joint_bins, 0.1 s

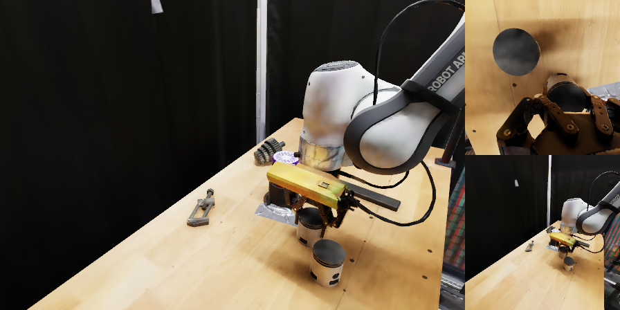R joints 20 28 -6 -121 5 150 105, 557 145 38, 0 0 -100, 100 -8 0, 58. Camera 412 612 475, 53 -69 -48, -80 -60 -3

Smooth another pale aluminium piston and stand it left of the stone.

128 128 128 128 128 128 127 227
